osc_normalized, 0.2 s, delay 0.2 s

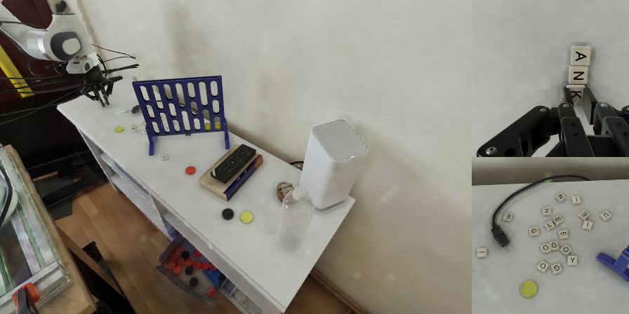R 427 483 19, -1 0 -100, 100 0 -1, 18. Camera 182 -579 569, 50 51 -70, 70 -71 -3

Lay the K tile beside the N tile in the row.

[-0.005, -0.001, 0.000, 0.000, 0.000, 0.000, 0.99]
